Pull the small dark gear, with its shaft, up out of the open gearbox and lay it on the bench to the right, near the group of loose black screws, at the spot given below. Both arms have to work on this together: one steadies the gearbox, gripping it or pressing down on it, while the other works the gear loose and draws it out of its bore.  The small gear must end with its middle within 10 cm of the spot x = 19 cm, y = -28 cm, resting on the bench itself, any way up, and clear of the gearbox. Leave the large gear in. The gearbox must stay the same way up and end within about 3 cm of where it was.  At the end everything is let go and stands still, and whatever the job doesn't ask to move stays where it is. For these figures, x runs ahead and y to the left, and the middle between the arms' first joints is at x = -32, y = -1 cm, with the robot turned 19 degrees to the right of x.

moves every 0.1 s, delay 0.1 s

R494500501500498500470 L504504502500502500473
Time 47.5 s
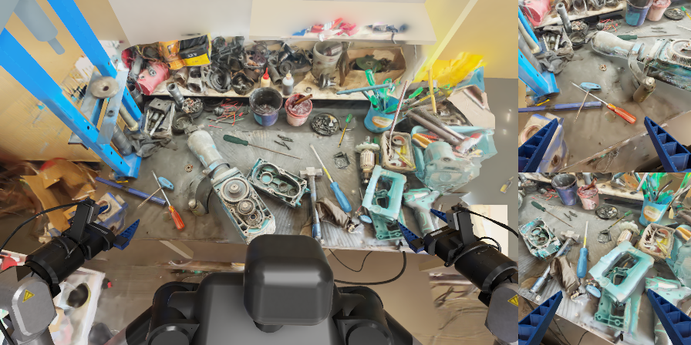C565 R612694308471560574593500536101e618687205 L407693309531558575592500462101e396692209

R488500503499497499470 L508508504500504500473
R473500507498493498483e504482504 L515515507499507500486e502492495
R462499509497489498500e507476508 L520520509499509500500e501489495
R449502510495485497500 L521525508498509500500
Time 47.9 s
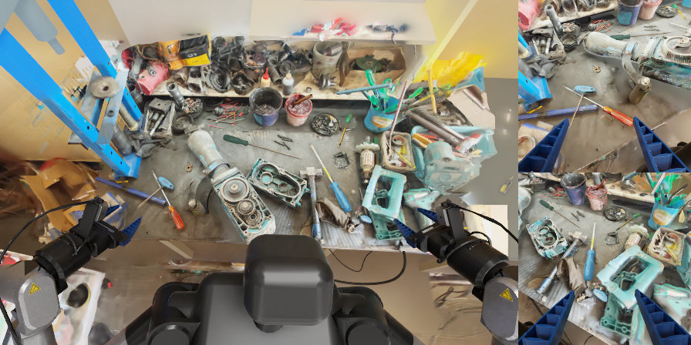C565 R604693310466562571590499543071e620683207 L411697311536558573589501455075e396691209

R439501513495483496500 L522523509498509500500
R435501513495482495500 L522522510499510500500
R434502512495482496500 L522522510499510501500e494495508
R433503510494482496500 L522523510499510501500e494494509
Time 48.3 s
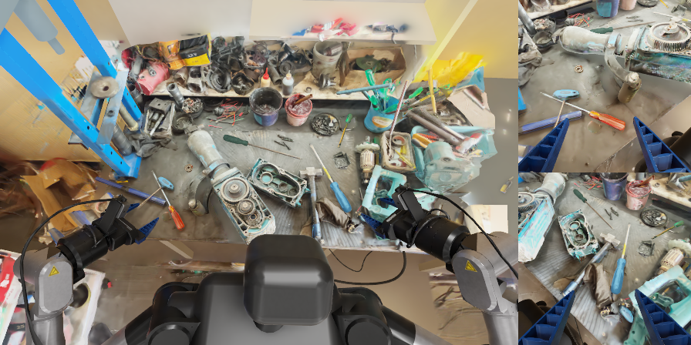C565 R579693316454568557578499563071e626672220 L420706315546559566582501443075e395691212

R434503509494482496500 L522524509498510500500
R433504509495482496500 L522523510499510500500
R434504508495483496500 L523522510499510500500
R434505507495483496461 L523522510499510500500
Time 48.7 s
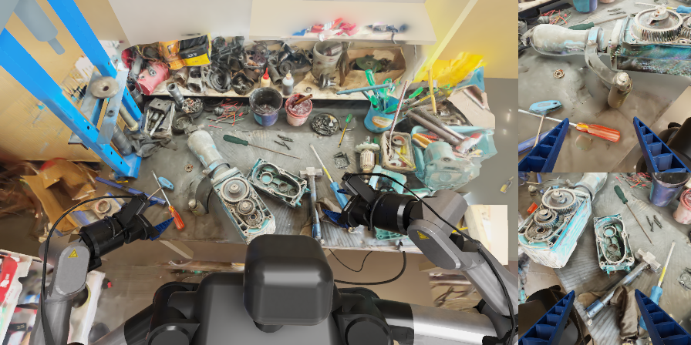C565 R555694320447574541562501579071e629661242 L428715319553561559574501433075e392689216

R434505506496483496461 L522522510499510501500
R434506505496483496476 L516517507499507500500
R433506504495484497494 L511511505499505500500
R434507503495485497500 L505505503
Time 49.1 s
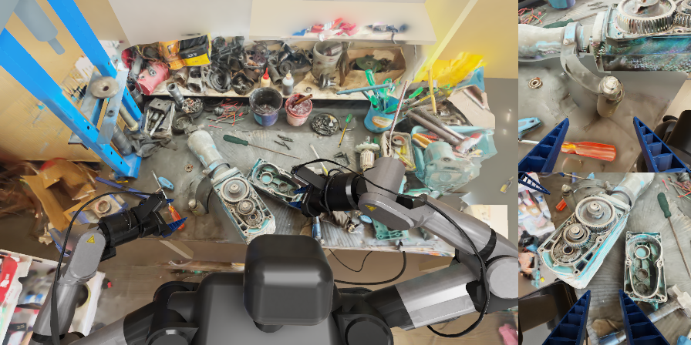C565 R528697323443579522541504591033e620650271 L437723322560561551565500424075e389688223

R435508502496485497500 L501501501
R444507500497487498500
R453507499497489498500e455493529
R469505499498493498500e468494517
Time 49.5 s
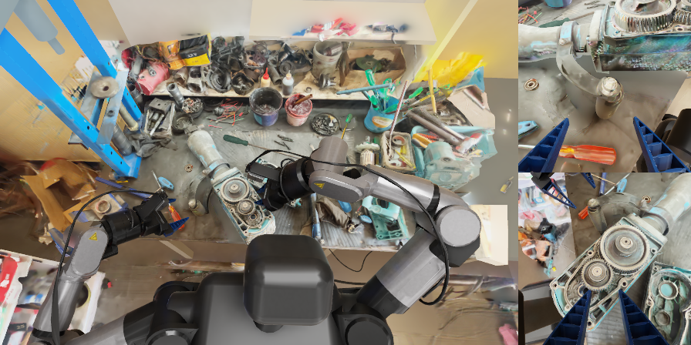C565 R500700324443582504519509598032e599645293 L438725323561562549563499422075e388688225

R481502501499497499500
R491500501
R497501500
hold
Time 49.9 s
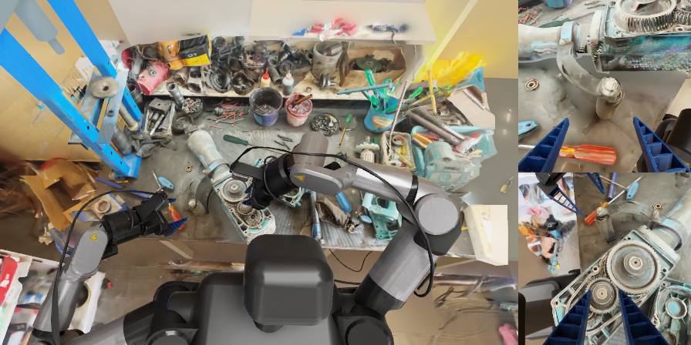C565 R493701324444583500515510598032e590644298 L438724323561562549563500422075e388688225

hold
R499506497 L505504500
R498512495 L510508501
R499519495 L516513503
R499521496 L520517505
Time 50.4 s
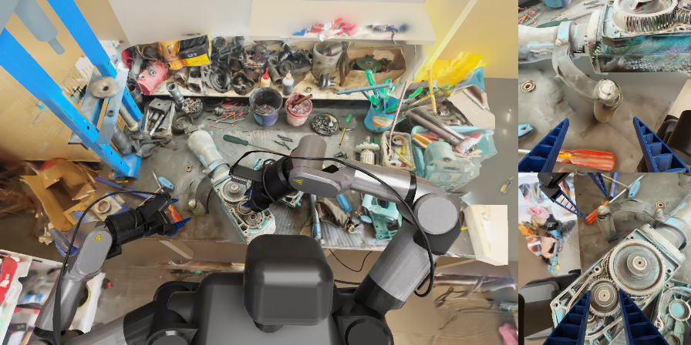C565 R492703323444583500514510598032e591645298 L440726323561562550563500422075e388688225

R500517497 L520518508
R500511498 L518517510
R500508500 L514514509
R500507500 L511510507
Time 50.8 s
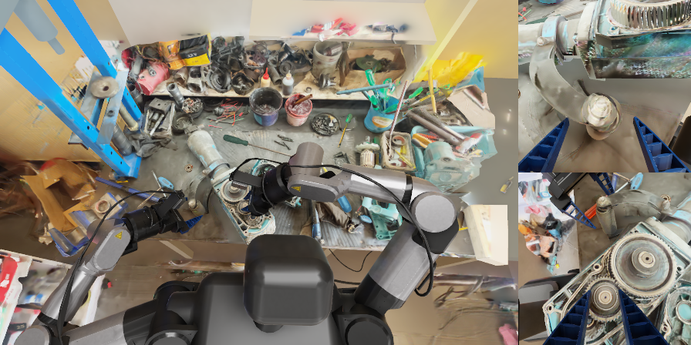C565 R492709322444583500515510598032e591646299 L448733327561562550563500423075e387685231

R500504500500500500468 L506505503500501500460
R500502499500500500468 L502502500500501500460
R500501500500500500483 L501500500500500500460
R500501501500500500484 L501500500500500500460
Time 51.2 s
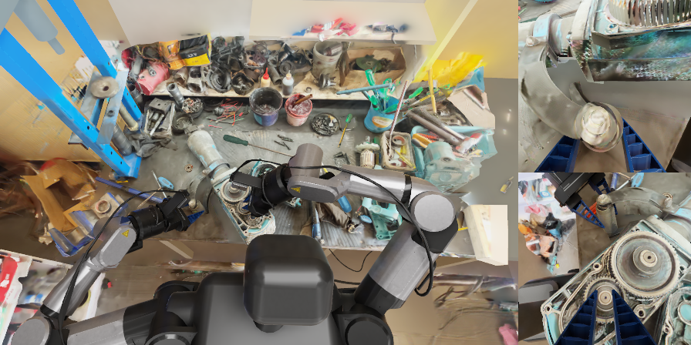C565 R492710322444583500514510598017e591647299 L450735329561562549563500422040e386684234

R500501501500500500484 L501500500500500500462
R500501500500500500484 L501500500500500500462
L501500499500500500462
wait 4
R500499500
R499497500
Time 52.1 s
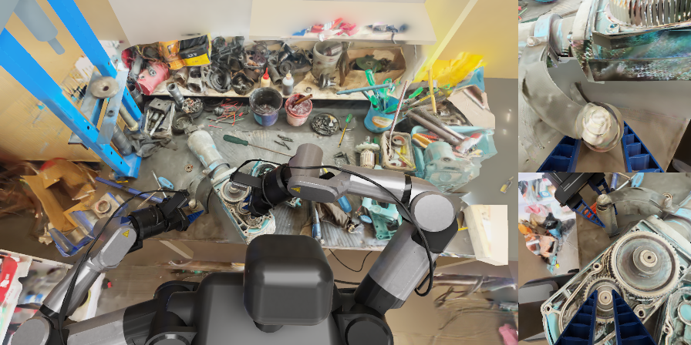C565 R492710322444583500514510598017e591647299 L450735329561562549563500422039e386684234

R498496500
R498495500
R498493500
R498491500
R498489500
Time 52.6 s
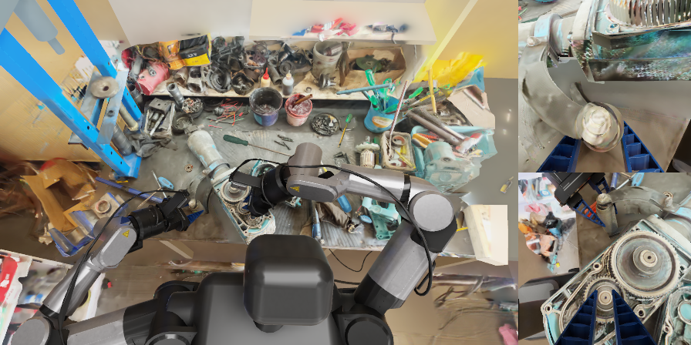C565 R492710322445584499515510598017e590646299 L450735329561562550563500422039e386684234

R498487500
R499485500
R500486500
R499482501
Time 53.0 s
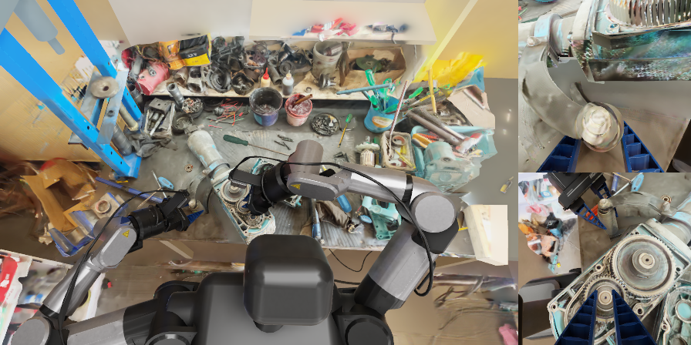C565 R492707322445583499514510598017e590645299 L450735329561562550563500422039e386684234

R499480500
R499478500
R499478501
R499481501
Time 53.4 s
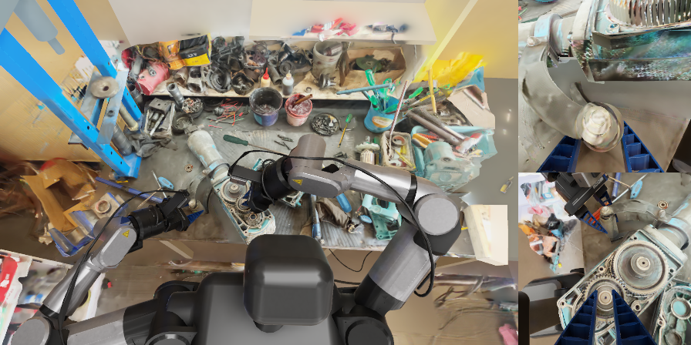C565 R492700322445583499514511598017e590644298 L450735329561562550563500422039e386684234

R498485500
R499491500
R498495500
R499497499
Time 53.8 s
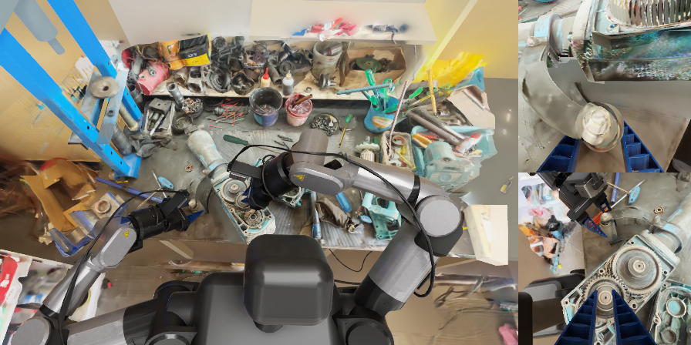C565 R492696322445583500515510598017e589642297 L450735329561562550563500422039e386684234

R499497499
R499497499
R499497499
R499498500
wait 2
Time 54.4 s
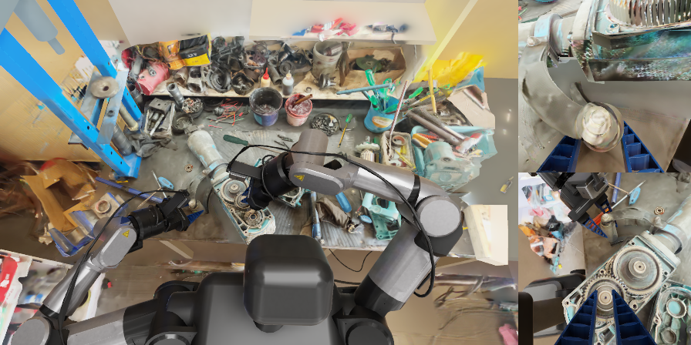C565 R491696322444583500514510598017e589642297 L450735329561562550563500422039e386684234

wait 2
R503500507501501501490 L501500500500500499536
R506500513501502502490 L501500500500500499536
R513501531503505506490 L499500501500500500530
R519502545504507509490 L498499502500500501510
R527507558505510511490 L494496498
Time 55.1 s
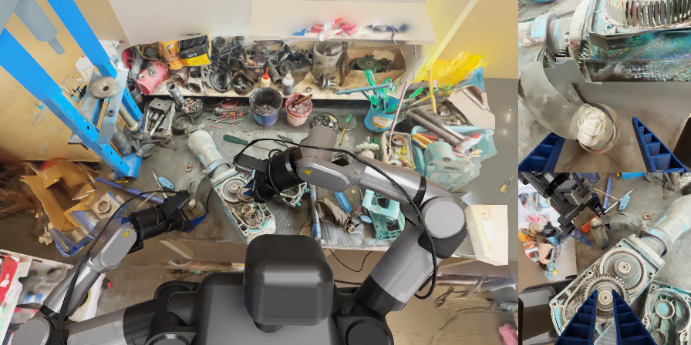C565 R495695330439579505517507598017e594645296 L451736328562562549563499422073e386684233

R530512565506511513490 L491492495
R532522566506512513490 L484485490
R531529563505512512490 L479480485
R528540557504510511490 L479476486
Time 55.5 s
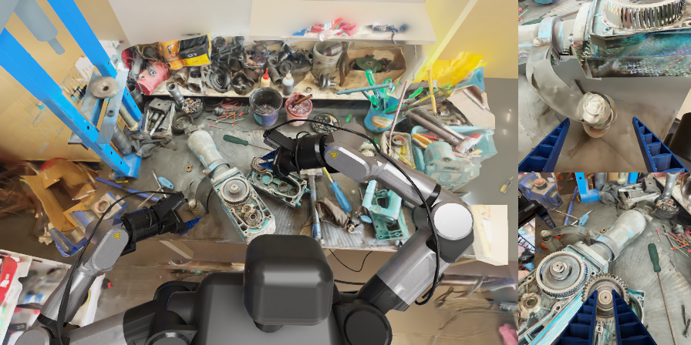C565 R504698353429567520529502596017e603654295 L448732326562562548562499421074e387686230

R526547553503509511490 L481474488
R524553547502509509490 L483472490
R521555543502508509490 L485470490
R513553526501505506490 L489477493
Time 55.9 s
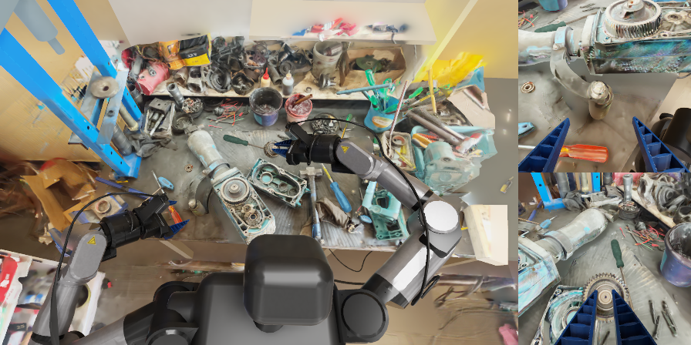C565 R516716378422552536541499591017e607671298 L439720319562562548562500421074e389688223

R507551512499504503490e496528504 L491484496
R501535502e496515503 L495492497
R501525500 L498497499
R500516500 L499500500
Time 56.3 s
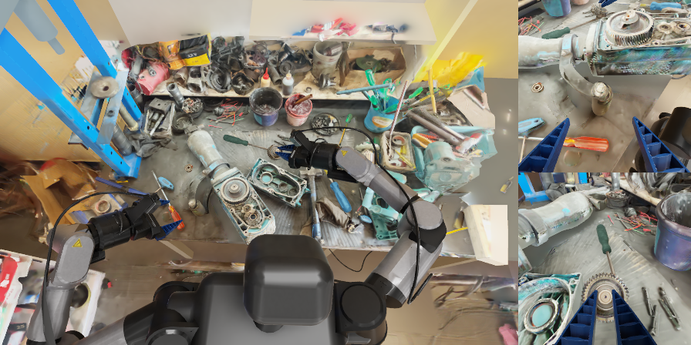C565 R519733383422548540545500589017e606682300 L437714318561562549562500422074e389688222

R499512499
R500506500
R499502499
R499501499
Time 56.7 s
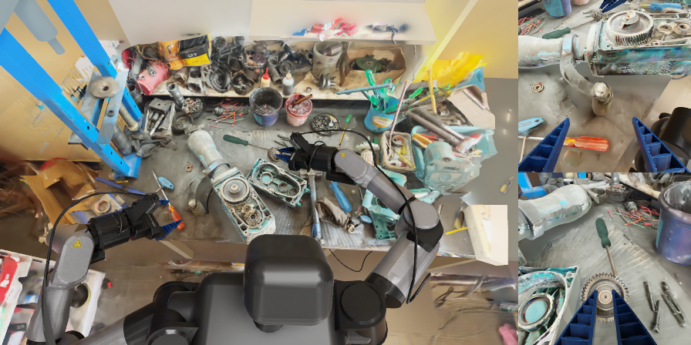C565 R519737383422549540545500589017e605685300 L437714318561562549562500422074e389688222

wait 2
R499501499500500500534
R499501499500500500534
R500501499500499500526
R500501499500499500507
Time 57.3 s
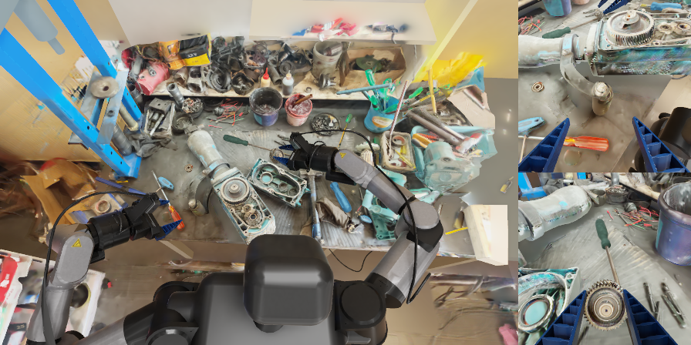C565 R519737384422548540546500589043e605685300 L437714318561562549563500422074e389687222

R501502500
hold
hold
R502495498500500500521
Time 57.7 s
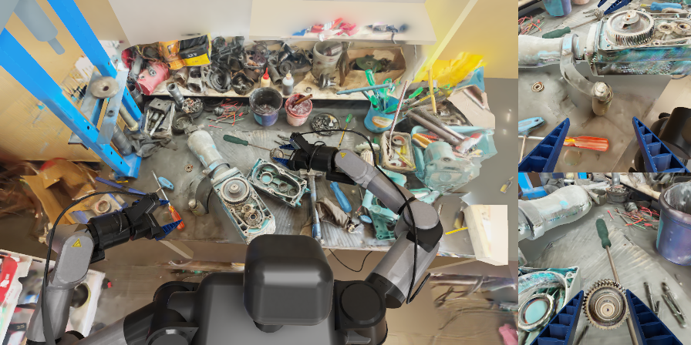C565 R519737383422548539545500589050e606685300 L437714318561562549563500422074e389687222

R504488498500500500521
R510473496500500500511
R515462493
R517457494
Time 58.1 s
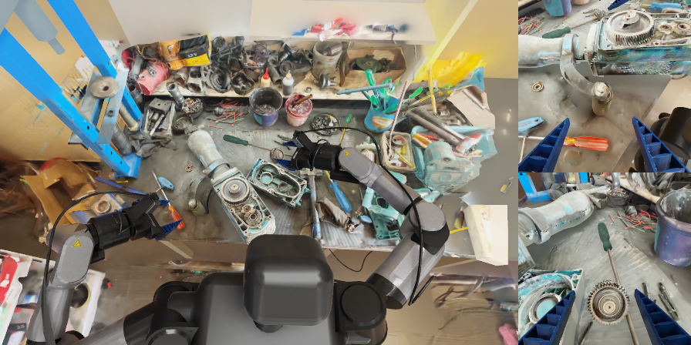C565 R522730382422548539545501589070e608681298 L437714318561562549563500422074e389687222

R517458493e511470487
R512468495e507476490
R508479498
R503491498
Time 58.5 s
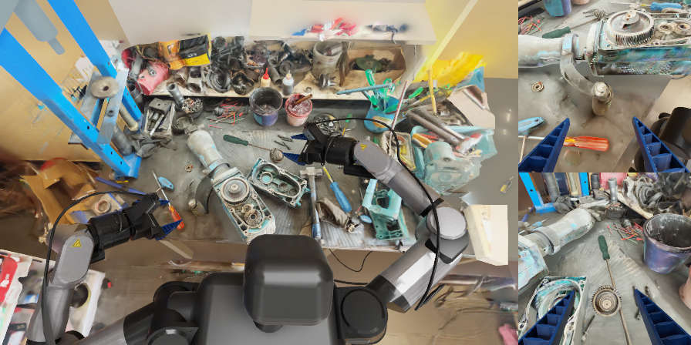C565 R527717379422548539545500589070e612671294 L437714318561562549563500422074e389687222

R501497499
hold
hold
hold
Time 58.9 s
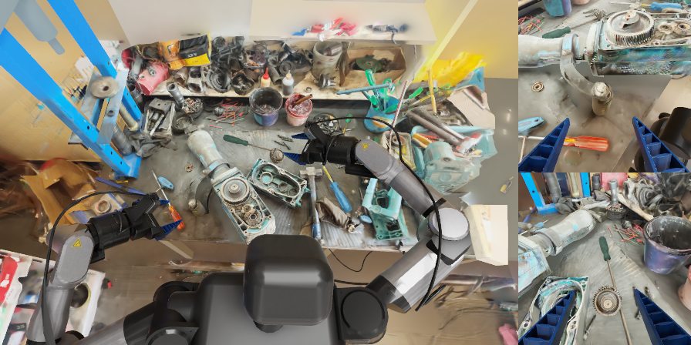C565 R528715379422548539545500589070e612670293 L437714318561562549563500422074e389687222

hold
hold
hold
hold
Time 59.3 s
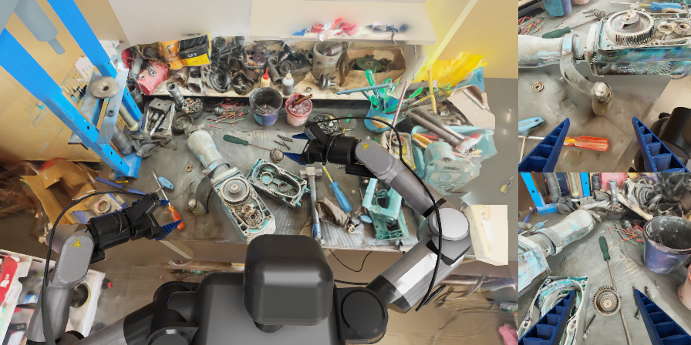C565 R528715379422548539545500589070e612670293 L437714318561562549563500422074e389687222

hold
hold
hold
hold
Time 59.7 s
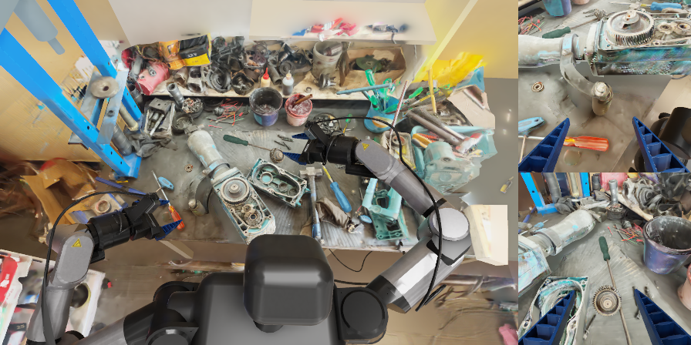C565 R528715379422548539545500589070e612670293 L437714318561562549563500422074e389687222

hold
hold
hold
hold
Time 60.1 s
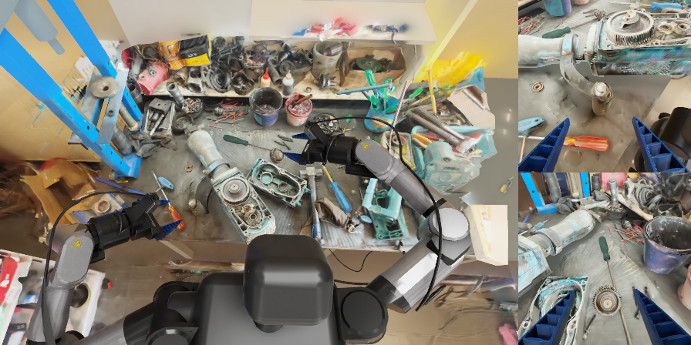C565 R528715379422548539545500589070e612670293 L437714318561562549563500422074e389687222

done
